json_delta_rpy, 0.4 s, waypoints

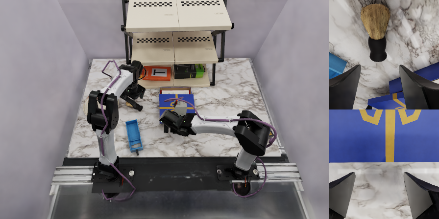R 231 -9 43, 61 6 -79, 2 -100 -6, 79. L 381 203 76, 13 17 -98, 85 -52 2, 63. Camera -179 54 929, 51 -1 -86, -1 -100 0

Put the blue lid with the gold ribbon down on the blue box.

{"right": {"position": {"x": 3.9, "y": -12.3, "z": -16.7}, "rotation": {"roll": -3.9, "pitch": -1.3, "yaw": -0.9}, "grip": 0.96}, "left": {"position": {"x": -0.6, "y": 9.7, "z": -4.7}, "rotation": {"roll": 3.0, "pitch": -0.2, "yaw": 0.9}}}
